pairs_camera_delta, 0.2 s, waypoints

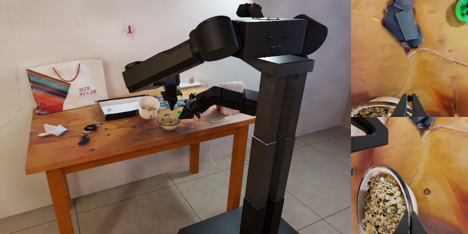R 26 2 1367, -70 51 51, 72 49 49, 3. L -21 -46 1420, 1 89 46, 96 -12 23, 4. Camera 598, 0 -92 -40

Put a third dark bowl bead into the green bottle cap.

R: position x=+0 y=+0 z=+0 rotation rx=-0.1 ry=+0.1 rz=-0.7 grip=-3 | L: position x=+9 y=-15 z=+26 rotation rx=+0.2 ry=+2.7 rz=+2.3 grip=-4
